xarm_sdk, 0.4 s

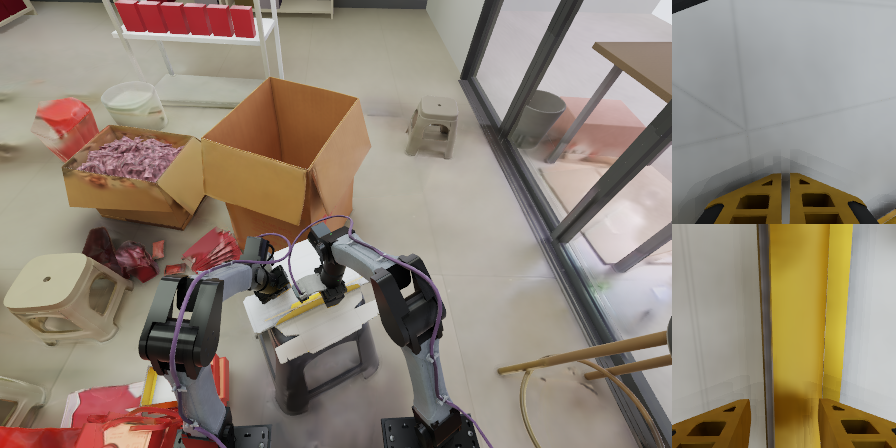R 339 -4 528, -10 19 -98, 91 41 -2, 30. L 384 116 504, 29 -38 -88, 34 -81 47, 0. Camera -65 -1 1345, 63 -4 -77, -5 -100 2
right.set_servo_cartesian([338.7, -3.7, 528.0, -179.1, -12.1, 113.8])
right.set_gripper_position(275)
left.set_servo_cartesian([383.9, 115.8, 504.0, 152.0, -6.1, 26.1])
left.set_gripper_position(0)

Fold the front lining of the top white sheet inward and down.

right.set_servo_cartesian([336.8, -5.2, 525.5, -180.3, -11.9, 114.1])
right.set_gripper_position(0)
left.set_servo_cartesian([371.1, 124.3, 478.4, 155.5, -3.9, 25.8])
